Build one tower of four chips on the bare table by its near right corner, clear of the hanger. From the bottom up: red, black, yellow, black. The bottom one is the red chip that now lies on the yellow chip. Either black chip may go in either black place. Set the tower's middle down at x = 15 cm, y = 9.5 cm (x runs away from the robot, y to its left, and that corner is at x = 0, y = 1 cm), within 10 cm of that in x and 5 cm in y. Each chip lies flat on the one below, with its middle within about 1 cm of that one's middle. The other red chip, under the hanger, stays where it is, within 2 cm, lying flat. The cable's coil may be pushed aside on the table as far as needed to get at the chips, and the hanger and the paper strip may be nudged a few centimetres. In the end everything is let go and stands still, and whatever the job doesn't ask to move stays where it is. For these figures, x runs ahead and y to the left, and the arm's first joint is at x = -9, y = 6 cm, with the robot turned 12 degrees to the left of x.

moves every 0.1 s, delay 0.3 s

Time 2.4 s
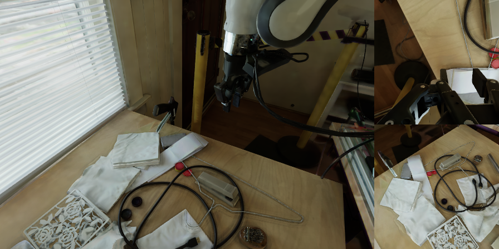C540 R535596384502600500422502437039e623461348

R457535491500515501500
R457535491500514501500
R457536491499514501500
R457536492499515501500
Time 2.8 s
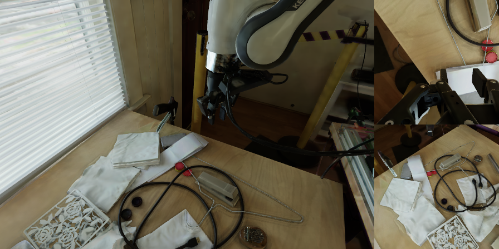C540 R524607381501600500414501449039e609467351

R457536492500515501500
R459534493500511500500
R463531494500508500500
R467526497500506500500
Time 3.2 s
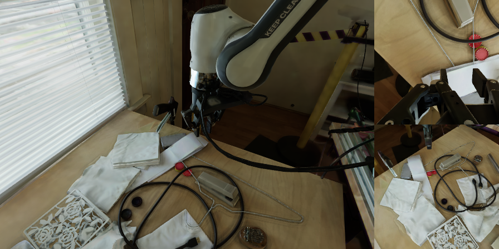C540 R515616378501600500409501460039e599473352

R472521499500504500500
R478514500500503500500
R482511500
R484509500
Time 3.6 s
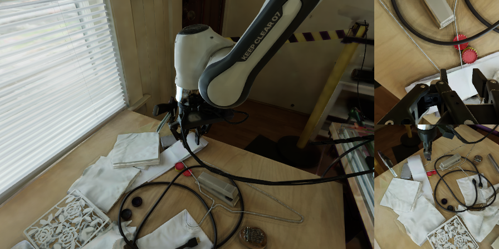C540 R505626374501600500405501467039e589482352

R486508499
R487507499
R488507499
R488507499
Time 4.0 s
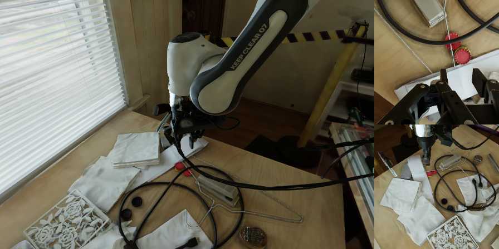C540 R501629374500600500405500468039e586486352

R488507499
R491506499
R493504499
R495502500
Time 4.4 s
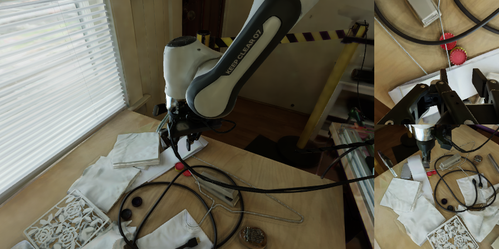C540 R498631374500600500405500468039e584488352

R495500500
R496499500
R497500500
hold
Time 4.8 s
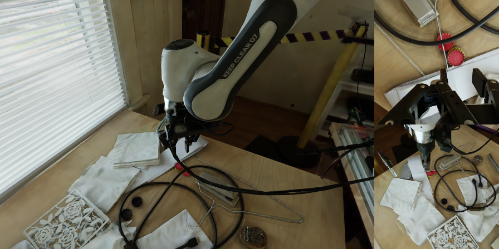C540 R497633373500600500405500468039e583490352

hold
hold
hold
hold
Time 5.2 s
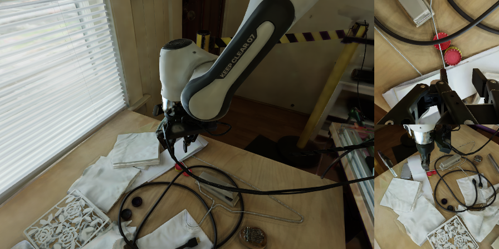C540 R496632373500600500405500469039e582490352

hold
hold
hold
R501501500500508501500
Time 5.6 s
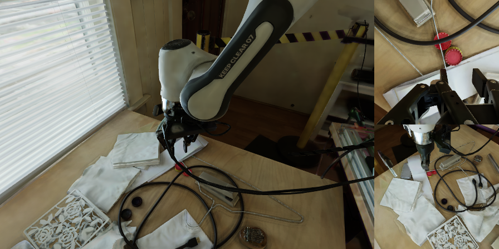C540 R496633373501600500405501470039e582490352

R500503499500515501500
R500505499500521500500
R500507498500523500500
R500508498501524500500
R499508499501525501500
R498508499501525501500
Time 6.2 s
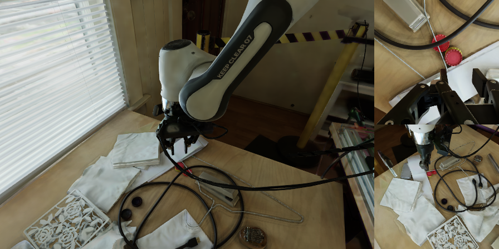C540 R496633373501600499402501482039e582491351

R498508500501525501500
R497508501501525502500
R497508501501525502500
R497508502501525502500
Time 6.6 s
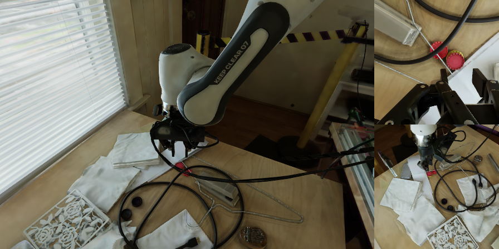C540 R497635372502600499401502510039e580492348

R496508502501525502500
R496509502502525502500
R496509502502525502500
R496509502502525502500
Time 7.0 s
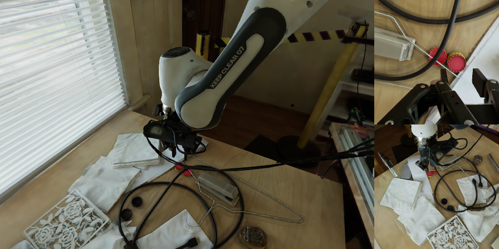C540 R497637371502600499407502536039e579493345

R496510503502525502500
R496514503501519502500
R496518503501512502500
R497520504501507502500
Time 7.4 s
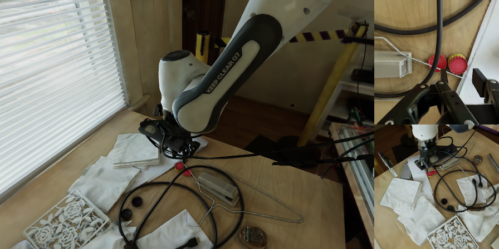C540 R497639371502600499419502559039e578494343

R497519505502505502500
R496514504502503502500
R496512503502502502500
R496510503501501503500
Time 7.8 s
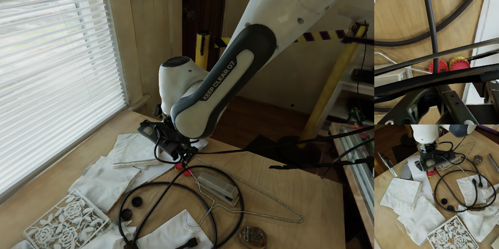C540 R497643370502600499427503569039e576497342

R496511504
R497512504
R497511503
R497509503
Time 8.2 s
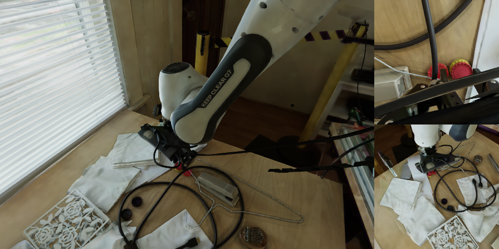C540 R497646370502600499429502570039e575499341

R496506502
R496504502
R496503502
R498503501
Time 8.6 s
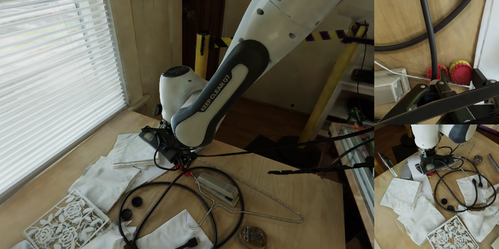C540 R497648371502600500429502570039e574501341

R499502500
hold
hold
hold
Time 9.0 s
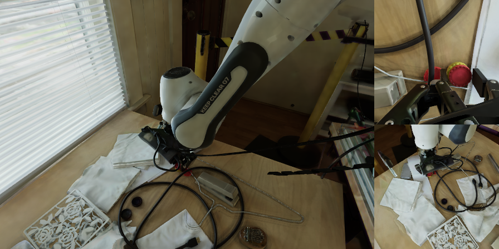C540 R496649371500600500429500570039e574502342

hold
hold
hold
hold
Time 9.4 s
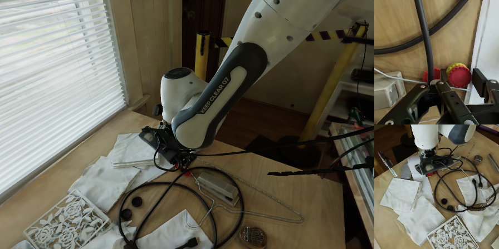C540 R496649371500600500429500571039e574502342

hold
hold
R501499500500500499460
R501499500500500499460
R501499500500500499462
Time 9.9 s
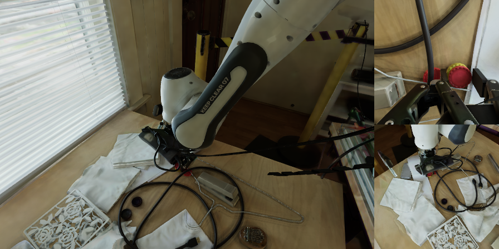C540 R496649371500600500429500570039e574502342

R501499500500500499470
R501499500500500499470
R501499500500500499470
hold
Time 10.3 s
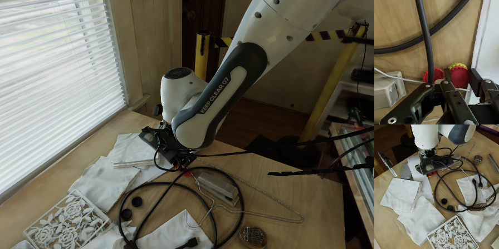C540 R496649371500600500429500570030e574502342

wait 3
R502484500
R503470500
R517460499501498500490
R534455496501495500490
R550462494501487500490
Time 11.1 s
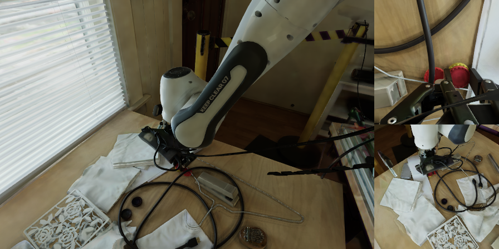C540 R496648371501600499429501570030e574500342

R558470493501480500490
R560478493501476501490
R559483493501474501490
R557487493501473502490
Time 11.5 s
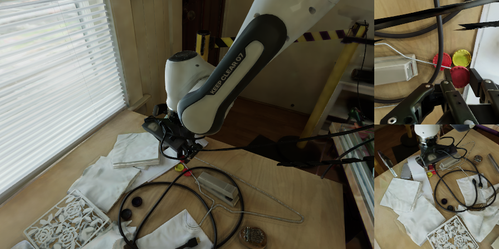C540 R502637371501600499424501565030e580491341

R555489492501473503490
R554490492500472503490
R554491492500472503490
R553492493500472503490
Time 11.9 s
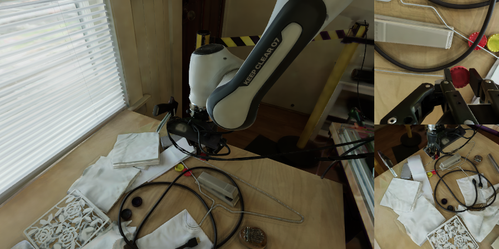C540 R518634369503600500410503544030e588482342

R552493493500472503490
R551495493501472503490
R551496493501472504490
R550498492501472504490
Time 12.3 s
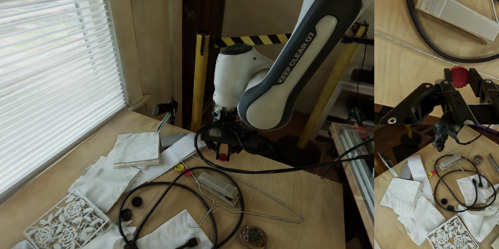C540 R533633367503600499402503518030e595476345

R550499492500472504490
R549501493500472503490
R547503494500472504490
R545507494501479504490
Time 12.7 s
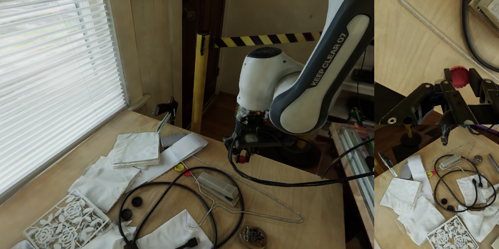C540 R546634366503600500400503493030e600472346

R543511494501486504490
R538512493501491503490
R524509494500494503490
R515513496500496503490
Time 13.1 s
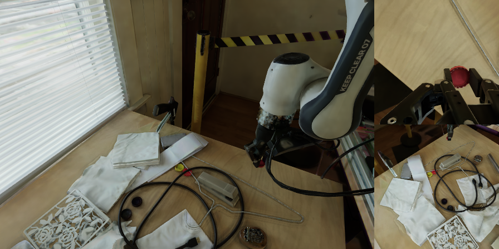C540 R563637365503600499406503466030e603471350

R509516497500497503490
R508519498501498503490
R507520498501498503490
R505518497500498503490
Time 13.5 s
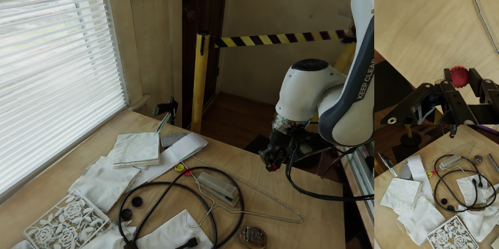C540 R572640363503600499408502462030e602472352

R502516498500498503490
R499514499500499503490
R496513500500499503490
R494512499500499503490
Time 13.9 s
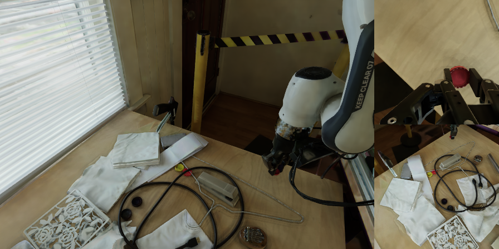C540 R575644363503600500408502461030e597475354

R493513499500498503490
R493510499500498503490
R493508499500498503490
R493505499500499503490
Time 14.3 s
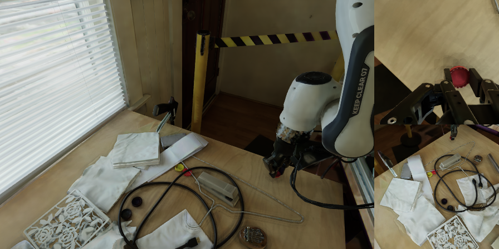C540 R577647363503600500408503462030e594478355

R493504499500499503490
R493503499500499504490
R494503499500499504490
R496503499
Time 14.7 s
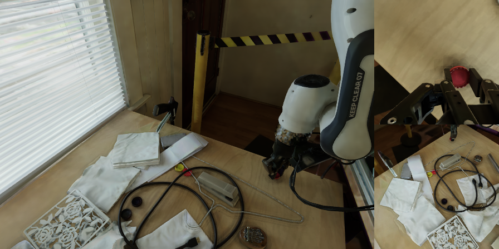C540 R577649363503600500408503461030e593480356

R498502500
hold
hold
hold
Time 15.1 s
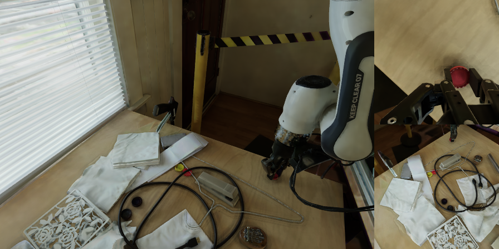C540 R575649363500600500408500460030e592481357

hold
hold
hold
R500499500500500499516
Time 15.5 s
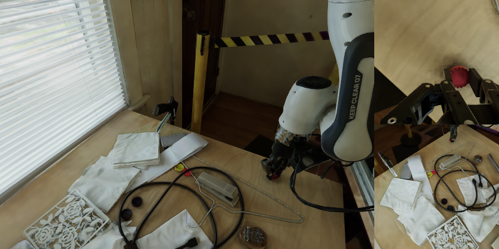C540 R575650363500600500408500460030e591482358

R500499500500500499516
R500499500500500499516
R501498500500500499510
R499485499
R498472499
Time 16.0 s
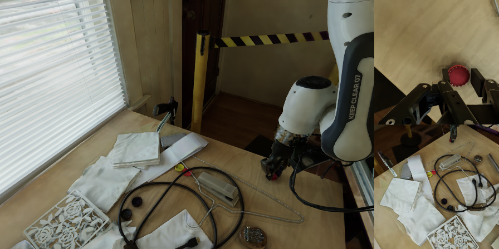C540 R575650363500600500408499460040e592481358

R483458496
R470447492
R462450489
R458458488
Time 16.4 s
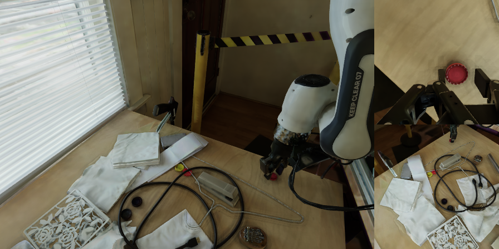C540 R573648363500600499408500460045e594479356

R458467487501504500500
R473481492500504499500
R472488493500504499500
R469491493500504499500
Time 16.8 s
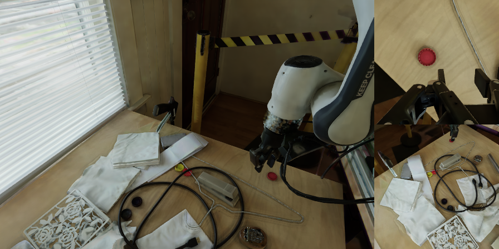C540 R563636360500600500409500458045e603470349

R461491492500504499500
R470494493500504499500
R467496492500504498500
R465499492500504498500
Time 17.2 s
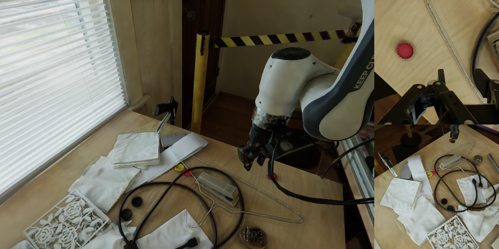C540 R552631357499600500409499459045e606468345

R458500491500504498500
R468503494500504498500
R466505493500503498500
R463506493500503498500
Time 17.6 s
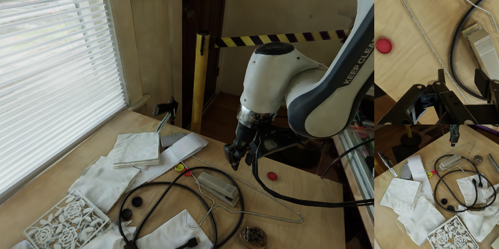C540 R541627355498600500409498460045e605468343

R457506491500504498500
R466506493500504498500
R464507492500504498500
R462508492500503498500
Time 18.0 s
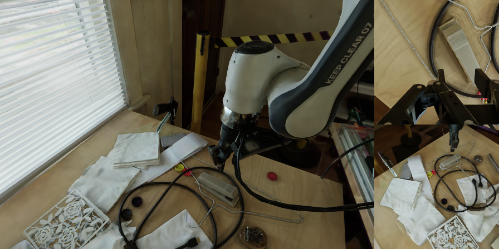C540 R530626353498600500408498460045e601471342

R456508490500503498500
R466508492500503498500
R464509491500504498500
R461510490500504498500
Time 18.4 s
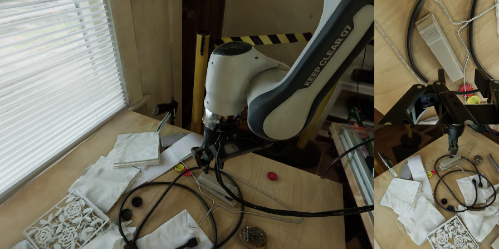C540 R520626350498600500408498461045e596474341

R454510489500504498500
R464509491500503498500
R463511490500503498500
R461512490500504498500
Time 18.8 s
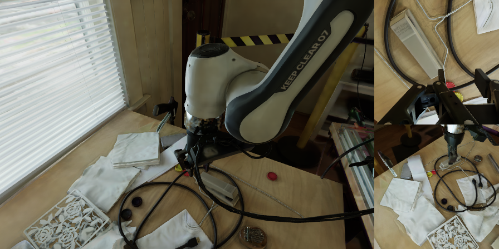C540 R509626348498600500408498461045e591478340

R454512489500504498500
R464512490500503498500
R462513490500503498500
R460515489500503498500
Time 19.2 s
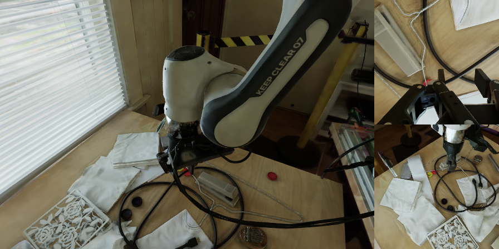C540 R500627346498600500408499462045e587483339

R453515488500503498500
R463514489500503498500
R464515489500503499500
R466516490500503499500
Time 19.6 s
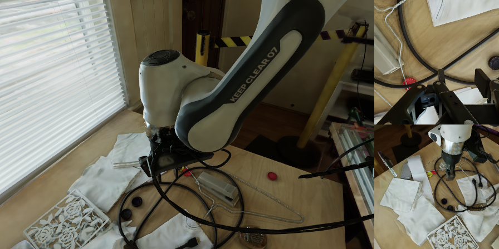C540 R487628343499600500407499462045e581490338

R467515490500503499500
R470514490500503498500
R477513491500503498500
R480513492500503498500
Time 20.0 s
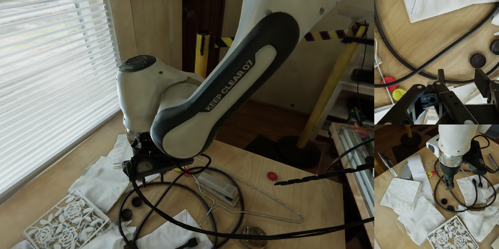C540 R478630341499600500407499463045e576497337

R483513493
R485512493
R486511493
R487511493
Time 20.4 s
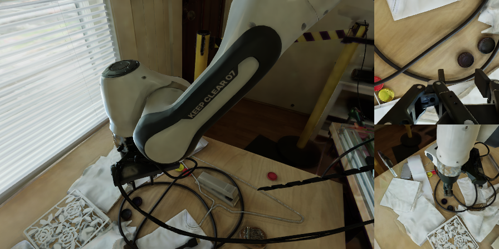C540 R471632340499600500407500463045e573503336

R488511493
R488511492
R491510493
R494509493
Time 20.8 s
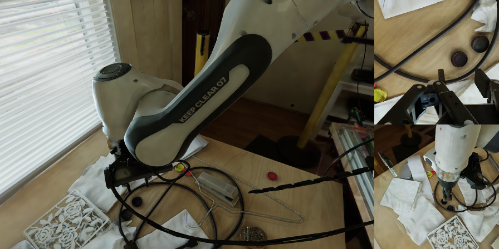C540 R468633340500600500407500463045e571507336

R496508494
R498507494
R499506494
R499506494
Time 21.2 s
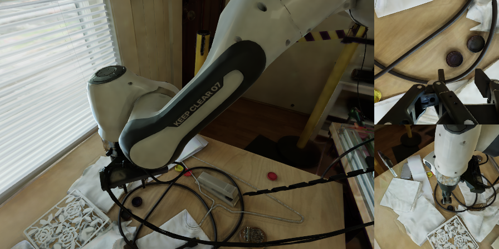C540 R466634339499600501407500463045e570509336

R499505495
R499504497
R499502500
hold
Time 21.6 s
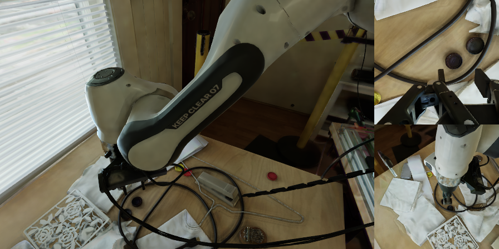C540 R466635338500600500407500464045e570510336

hold
hold
hold
hold
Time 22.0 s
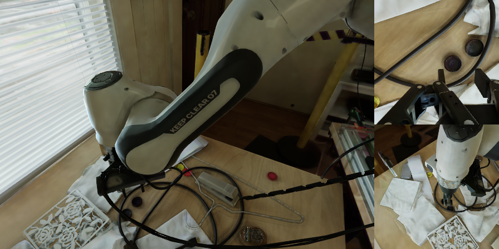C540 R465636338501600500406501465045e569512335

hold
R502512501499503500500
R502522503499505500500
R501524504500505501500
R499526504500504501500
R495524503500503502500
